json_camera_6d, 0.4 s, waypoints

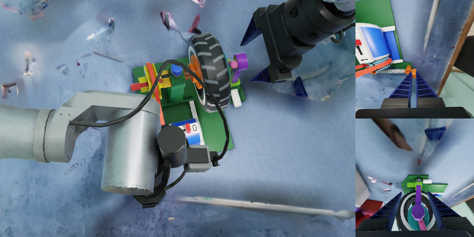R 143 -114 825, -34 26 90, 22 96 -19, 74. L -50 117 801, 8 31 95, 12 94 -31, 12. Camera 858, 3 -27 -96
{"right": {"position": [0.143, -0.114, 0.825], "rotation": [0.913, -0.129, 0.386, 0.218, 0.956, -0.194], "gripper": 0.074}, "left": {"position": [-0.050, 0.117, 0.801], "rotation": [0.990, -0.139, -0.034, 0.122, 0.942, -0.313], "gripper": 0.012}}

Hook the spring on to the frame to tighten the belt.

{"right": {"position": [0.143, -0.114, 0.826], "rotation": [0.914, -0.138, 0.381, 0.224, 0.956, -0.190], "gripper": 0.074}, "left": {"position": [-0.050, 0.127, 0.809], "rotation": [0.991, -0.132, -0.030, 0.118, 0.951, -0.285], "gripper": 0.000}}
